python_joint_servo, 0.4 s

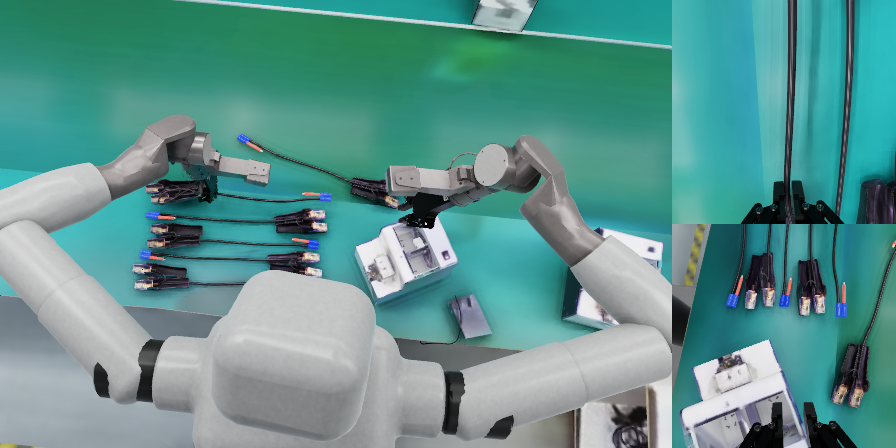R joints 103 68 -103 -113 40 28 66, 340 -150 217, -6 50 -86, 99 12 1, 17. L joints -93 53 117 -97 -20 39 -57, 408 269 36, 0 0 -100, -100 -1 0, 6. Camera -16 -40 1217, 31 2 -95, 10 -99 1
right.servo_j([1.795, 1.192, -1.794, -1.978, 0.705, 0.490, 1.153])
right.gripper.move(0.017)
left.servo_j([-1.615, 0.922, 2.048, -1.693, -0.349, 0.680, -0.998])
left.gripper.move(0.006)

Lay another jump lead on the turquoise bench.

right.gripper.move(0.018)
left.servo_j([-1.578, 0.911, 2.050, -1.678, -0.348, 0.670, -0.964])
left.gripper.move(0.000)
